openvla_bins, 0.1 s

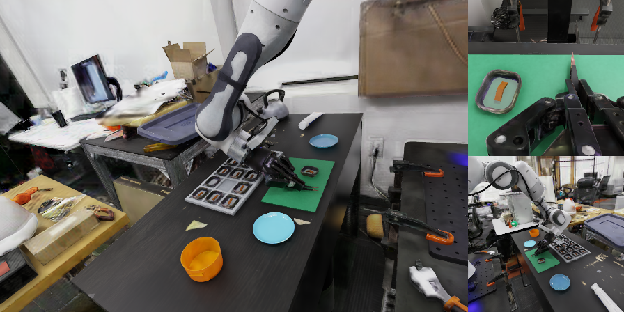R 183 81 687, 82 55 -14, -47 52 -71, 10. Camera 450, -22 -86 -47

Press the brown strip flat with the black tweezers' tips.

126 115 124 132 127 134 1
